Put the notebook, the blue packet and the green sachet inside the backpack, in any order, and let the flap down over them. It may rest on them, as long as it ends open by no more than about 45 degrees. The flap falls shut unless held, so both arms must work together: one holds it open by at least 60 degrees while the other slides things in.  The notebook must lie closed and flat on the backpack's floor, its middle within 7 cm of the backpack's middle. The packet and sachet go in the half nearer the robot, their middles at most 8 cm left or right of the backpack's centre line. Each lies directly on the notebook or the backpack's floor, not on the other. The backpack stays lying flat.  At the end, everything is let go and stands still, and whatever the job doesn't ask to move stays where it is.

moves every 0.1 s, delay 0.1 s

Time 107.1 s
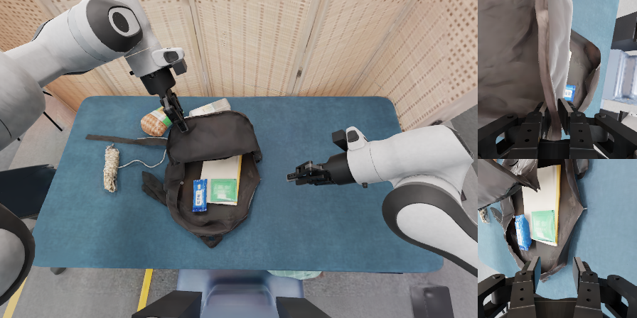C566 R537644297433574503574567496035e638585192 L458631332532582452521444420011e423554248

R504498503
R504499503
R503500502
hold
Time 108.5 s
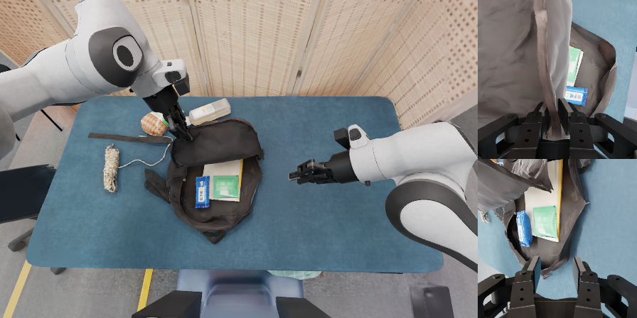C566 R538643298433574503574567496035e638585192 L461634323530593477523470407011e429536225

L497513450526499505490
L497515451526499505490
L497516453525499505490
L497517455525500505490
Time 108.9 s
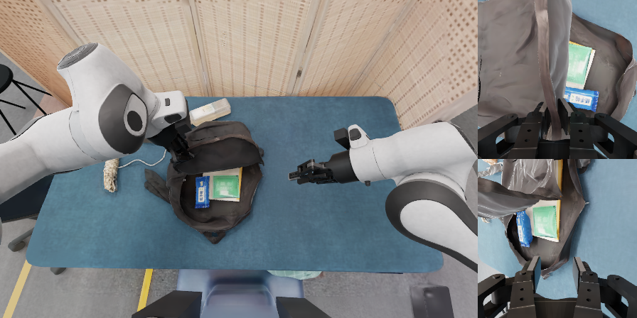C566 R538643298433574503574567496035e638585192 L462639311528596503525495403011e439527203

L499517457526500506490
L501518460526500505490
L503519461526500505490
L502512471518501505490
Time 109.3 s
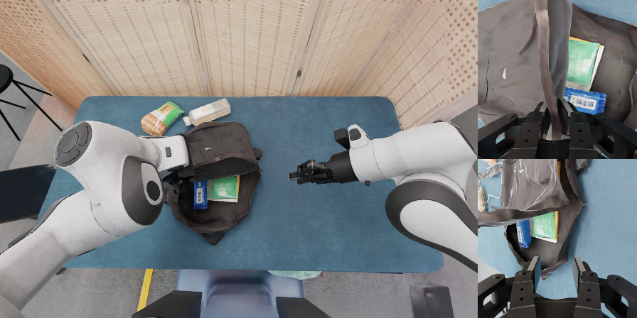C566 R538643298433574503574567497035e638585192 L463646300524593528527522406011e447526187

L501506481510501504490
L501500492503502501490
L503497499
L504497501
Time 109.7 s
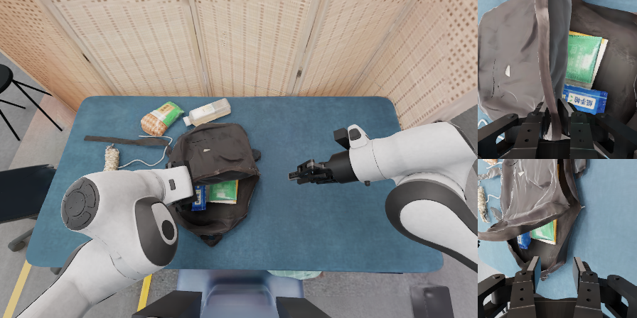C566 R538643298433574503574567497035e638585192 L462648295520591536526530408010e448527181

L505497501
L505497500
L506498500
L506498500
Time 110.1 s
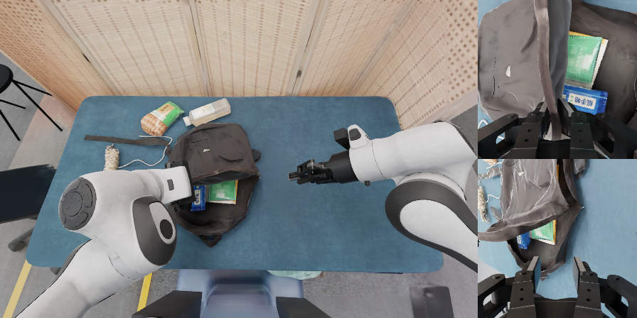C566 R538643298433574503574567496035e638585192 L461648295521591536526531408010e447527181

L506498500
L506498500
L506498500
L505498501
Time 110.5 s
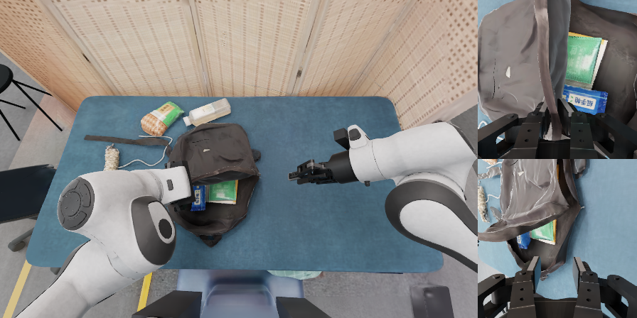C566 R538643298433574503574567496035e638585192 L462648295521591536525530408010e447526181

L504499501
L503499501
hold
hold
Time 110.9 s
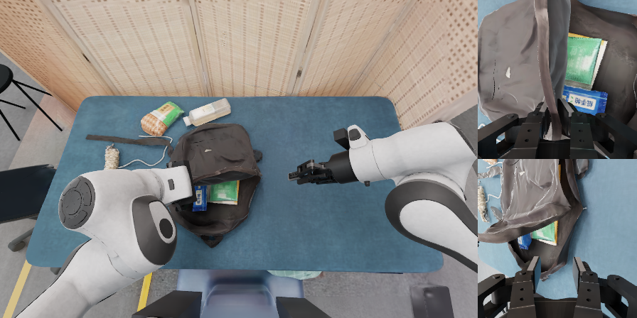C566 R538643298433574503574567496035e638585192 L463648295522591535525530408010e447526181

L500500501500499500540
L500500501500499500540
L500500501500499500540
L499500501501499501540
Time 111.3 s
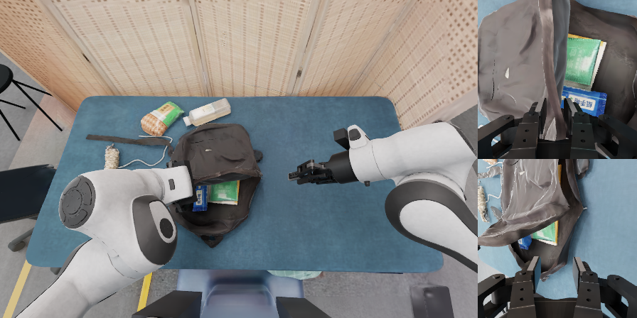C566 R538643298433574503574567496035e638585192 L463648295523591535525529408033e447526181

L497500502501499501540
L497500502501499501539
L497500502501499501526
L497500502501499501514
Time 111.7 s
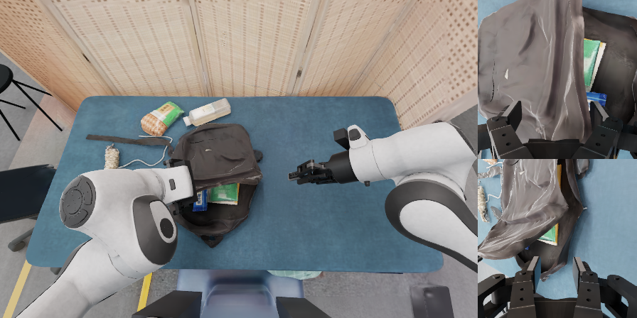C566 R538643298433574503574567496035e638585192 L463648295522591535525530408083e447526181

L497500501
L498501500
L498501500
L498502499
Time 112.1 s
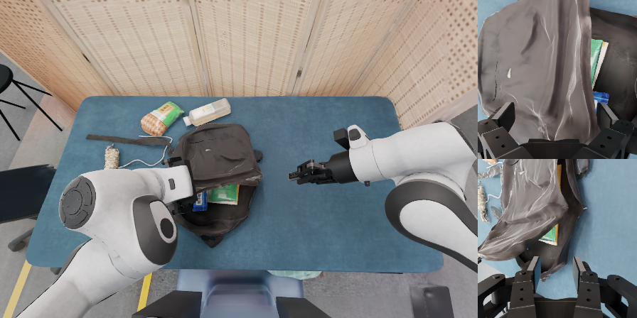C566 R538643298433574503574567496035e638585192 L463647295522591536525531408085e447526181

L498502499
L499502499
L499502499
L499502499
L499506497500502500500
L499511494500505500500
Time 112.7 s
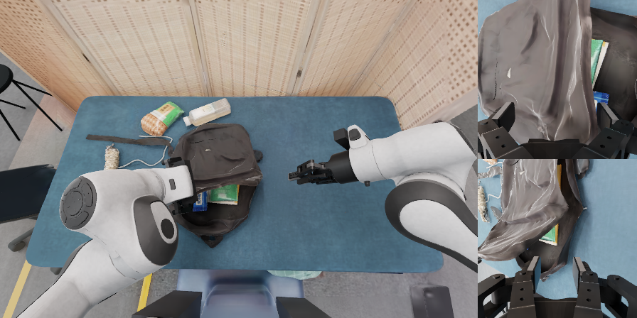C566 R538643298433574503574567496035e638585192 L463648295522591536525530408085e447526181

L500515492500508500500
L502518492501510500500
L503519492501511500500
L504519492501512500500
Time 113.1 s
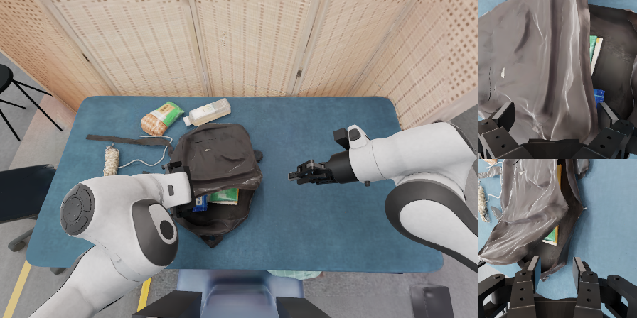C566 R538643298433574503574567496035e638585192 L463651293524590535520531407085e446526182

L504519492501512499500
L504519492501512499500
L504520490501513499500
L505521489501513500500
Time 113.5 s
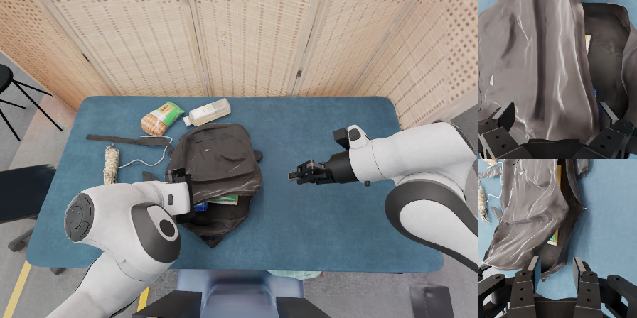C566 R538643298433574503574567496035e638585192 L463656289528590534512532406085e445526186

L505522487501513500500
L506523486501513500500
L503511487501510500500
L499500489501507500500
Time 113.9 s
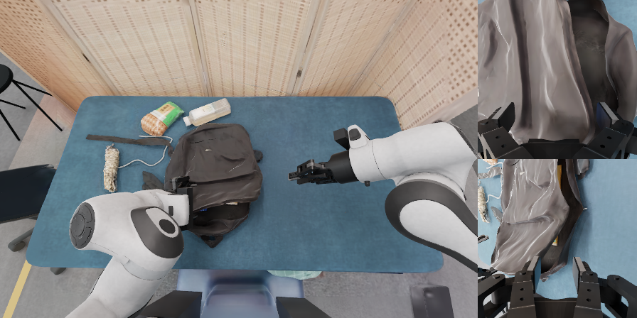C566 R538643298433574503574567496035e638585192 L464662285531590531502532405085e444526189

L496486490501505500500
L494476489501505500500
L489459492499507503500
L483446495496508506500
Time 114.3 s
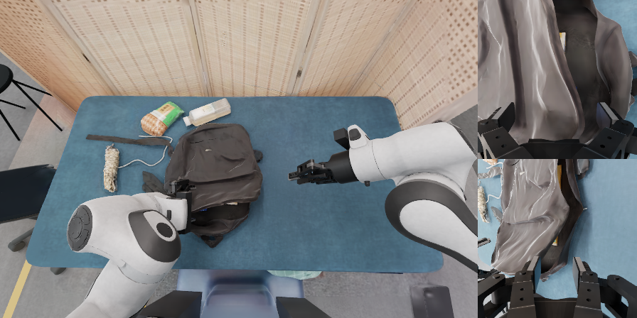C566 R538643298433574503574567496035e638585192 L463660283531591529498531405085e445526184

L475432508490512515500
L468424518486516523500
L475441518489513519500
L485461516493508513500
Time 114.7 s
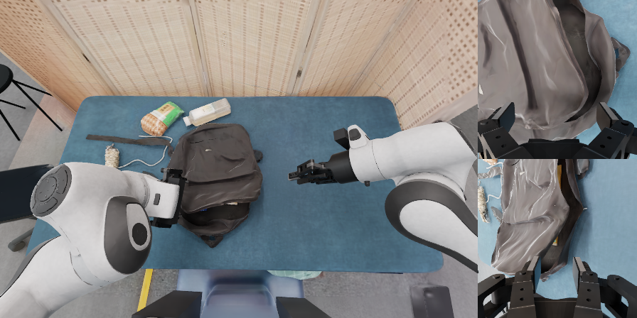C566 R538643298433574503574567496035e638585192 L456641286519597516482519403085e448528172

L494485508496504506500
L496500499496502503500
L497503497496502502500
L496502498497502502500
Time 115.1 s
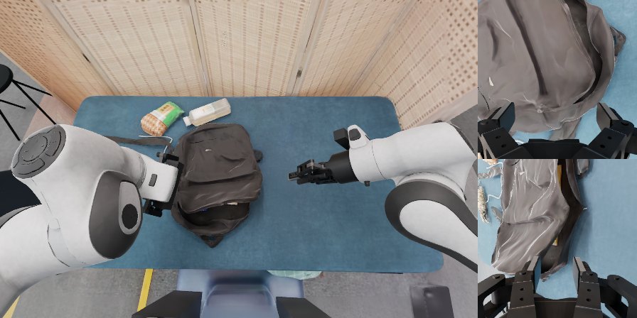C566 R538643298433574503574567496035e638585192 L455637288516598514479517404085e451529171

L496501500498501502500
L498499502
L499498502
L500498503
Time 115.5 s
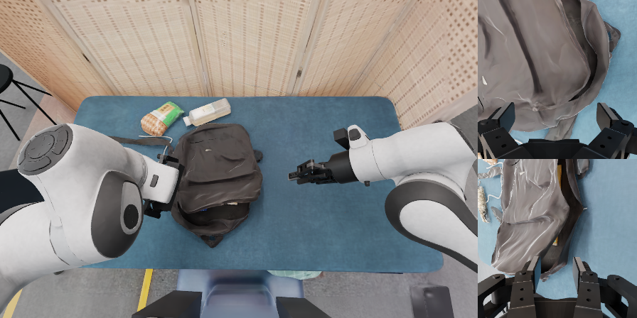C566 R538643298433574503574567496035e638585192 L454638287514598512478515404085e451528171

L500498502
hold
hold
hold
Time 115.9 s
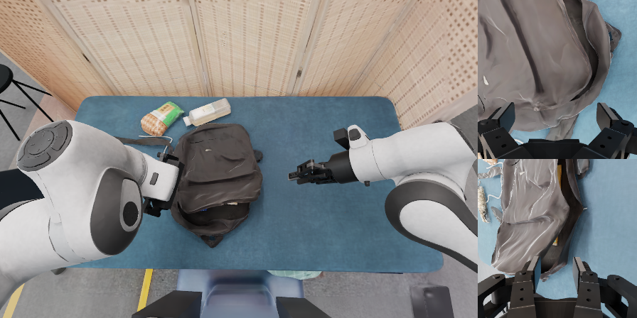C566 R538643298433574503574567496035e638585192 L455637288514598512478515404085e451528172

hold
hold
hold
hold
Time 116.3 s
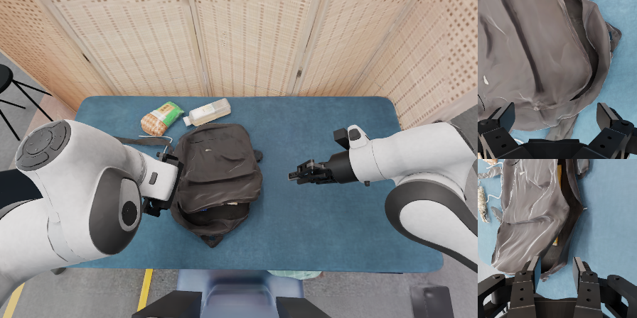C566 R538643298433574503574567496035e638585192 L454637288514598512478515404085e451528172

hold
hold
hold
hold
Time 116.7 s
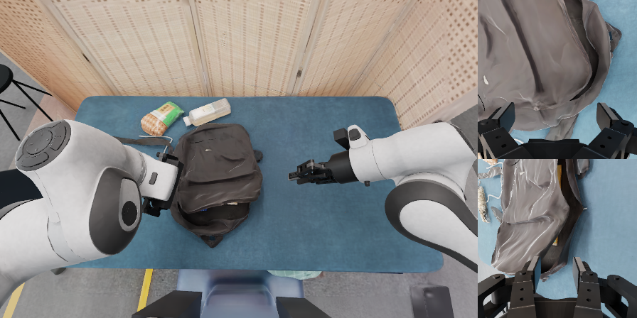C566 R538643298433574503574567496035e638585192 L454637288514598512478515404085e451528172

hold
hold
hold
hold
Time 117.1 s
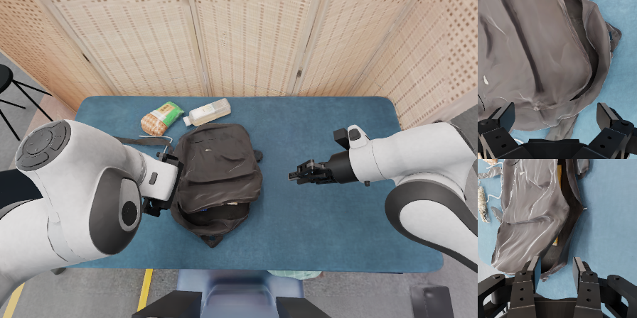C566 R538643298433574503574567496035e638585192 L454637288514598512478515404085e451528172

done
